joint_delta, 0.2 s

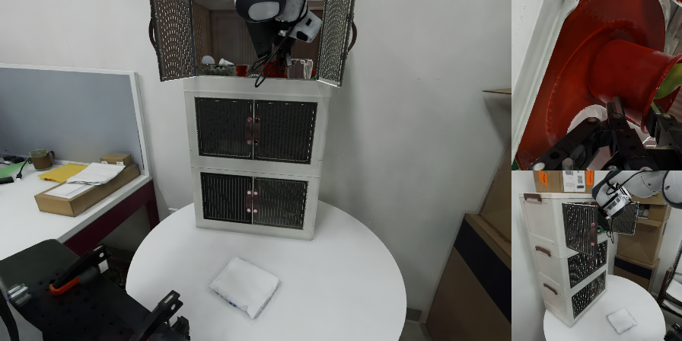R joints 16 29 -22 -88 65 145 -3, 832 21 612, 66 37 -65, 39 57 72, 25. Camera 24 -371 624, 79 47 -40, 51 -86 2

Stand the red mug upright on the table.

R501493500490502502495492
